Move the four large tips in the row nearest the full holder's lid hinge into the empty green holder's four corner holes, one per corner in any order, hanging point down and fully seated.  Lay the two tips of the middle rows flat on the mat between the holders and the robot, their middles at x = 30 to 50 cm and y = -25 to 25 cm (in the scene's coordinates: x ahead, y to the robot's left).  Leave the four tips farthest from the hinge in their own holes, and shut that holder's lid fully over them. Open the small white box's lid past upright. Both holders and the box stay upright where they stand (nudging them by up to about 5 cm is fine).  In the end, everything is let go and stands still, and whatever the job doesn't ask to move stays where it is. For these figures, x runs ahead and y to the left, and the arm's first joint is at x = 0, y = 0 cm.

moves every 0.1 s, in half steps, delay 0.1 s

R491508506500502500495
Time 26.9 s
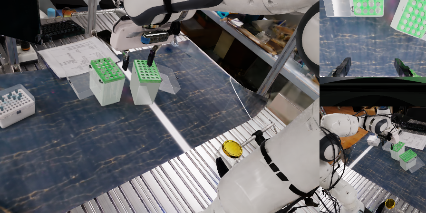C543 R511632425499600496582504557082e576529335

R482516512500504500495
R462534525503510499490
R441548538504516498490
R436548541504516498490
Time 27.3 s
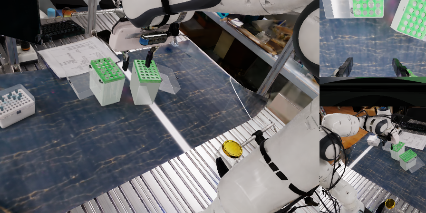C543 R509634426498600497583503555071e575530337

R427554548502516497490
R426554554503516495490
R429552556505518496490
R444538547505514496490
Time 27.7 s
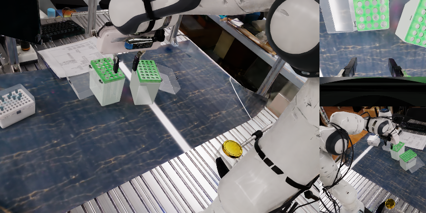C543 R501642431498600497587503548056e568532345

R451534541505510496490
R458526537505508496490
R463522533505508496490
R466520530504508498490
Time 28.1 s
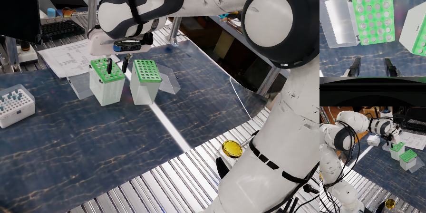C543 R494649435499600498590502544042e563535352

R469518528504506498491
R472514524504506498495
R477510520504504498500
R479508520504504498500
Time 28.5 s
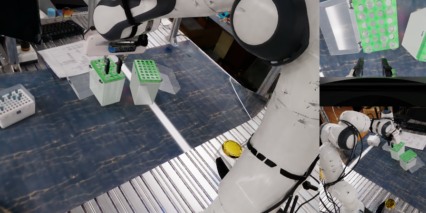C543 R491652437499600498591502542031e560537355

R481510518
R481510518
R481510518
R483508518
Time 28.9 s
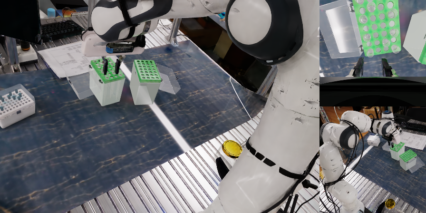C543 R490653438499600498591502541031e559538356

R486504514
R488500514
R489498512
R489496512
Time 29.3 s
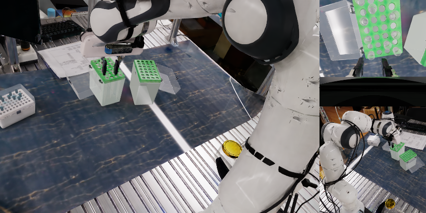C543 R489654439499600498591502541031e558539357

R491496511
R492498509
R494500506
R498502503
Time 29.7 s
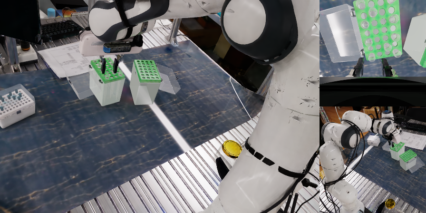C543 R488654440499600500591501541031e557539358

hold
hold
hold
hold
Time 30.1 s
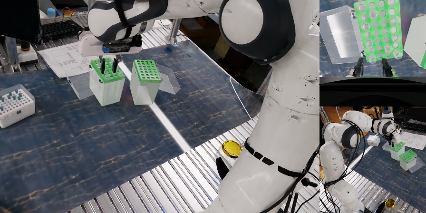C543 R488654440500600500591500541031e557540358

hold
R502506497
R502514494
R502522494
R502528494
R502532494
R502532494
R502524494
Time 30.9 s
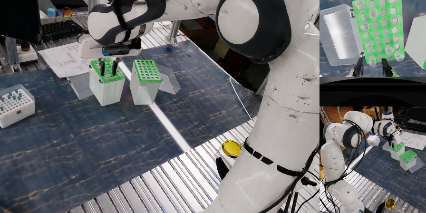C543 R488657440500600500591500541031e556541359

R503516492
R503508492500498500495
R503504492500498500495
R503502492502498501490
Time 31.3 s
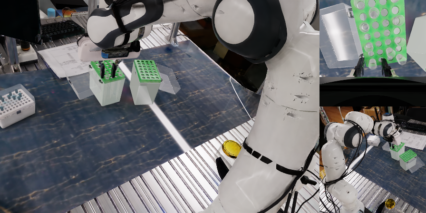C543 R488660440500600499591500541028e555541360

R503502492502498501490
R504502493502500501490
R504500493500500500490
R504498493500500500492
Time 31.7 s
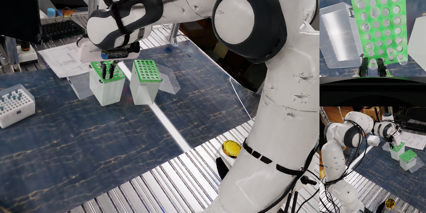C543 R487660440500600500591500541015e555541360

R504498493500500500493
R504498493500500500495
R504498493500500500495
R507488493498500499505
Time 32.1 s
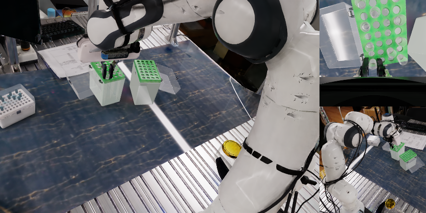C543 R488660440500600500591500541013e555541360

R508478491
R508448491497500498500
R508422491
R506394494
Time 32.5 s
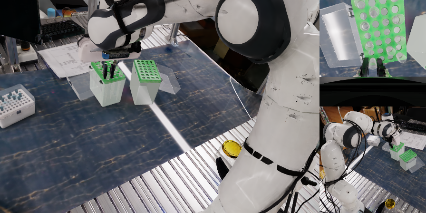C543 R488658439500600500591500541013e556540359

R502378497
R499372502
R495372504
R492376504
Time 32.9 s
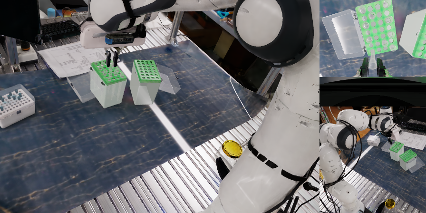C543 R490642438501600500591499541013e561536353

R491380506
R498386511
R504388515
R528406526497494501500
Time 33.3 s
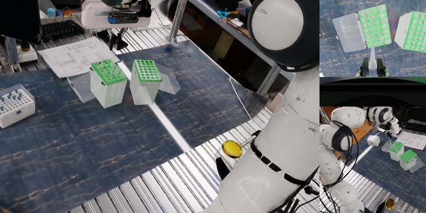C543 R490626438501600500591498540013e564534348

R552422535498490503500
R552448535498490503500
R566470535498482503500
R574484530496476502500
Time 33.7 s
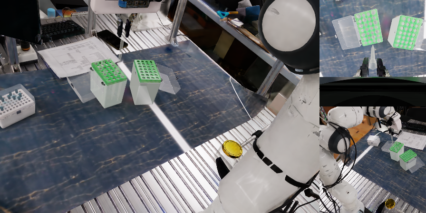C543 R497616442501600502591498542013e568533346

R579492526496472502500
R587502525496470502500
R584506522496470502500
R574508518498472503500
